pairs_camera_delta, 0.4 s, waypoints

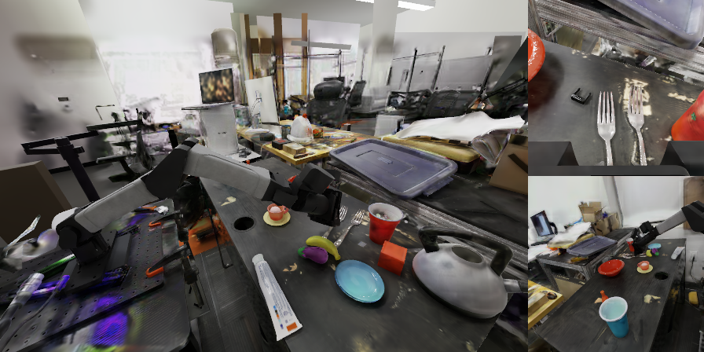R 216 144 571, 75 22 62, 62 10 -78, 29. Camera 419, -9 -90 -42

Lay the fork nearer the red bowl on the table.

position x=+1 y=+10 z=+8 rotation rx=-0.9 ry=+0.2 rz=+0.9 grip=+1
